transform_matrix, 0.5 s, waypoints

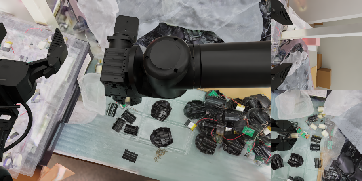R 368 55 56, -1 0 -100, -16 -99 0, 15. L 480 242 257, 95 -13 -29, -14 -99 -1, 108. Camera 175 44 750, 30 -1 -95, -4 -100 0
right matrix: 0.986 -0.164 -0.010 0.368 -0.164 -0.986 -0.001 0.055 -0.010 0.003 -1.000 0.056; gripper: 0.015
left matrix: 0.290 -0.140 0.947 0.480 -0.055 -0.990 -0.129 0.242 0.956 -0.015 -0.295 0.257; gripper: 0.108

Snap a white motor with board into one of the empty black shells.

right matrix: 0.905 0.426 0.000 0.336 0.426 -0.905 -0.003 0.021 -0.002 0.003 -1.000 0.056; gripper: 0.000
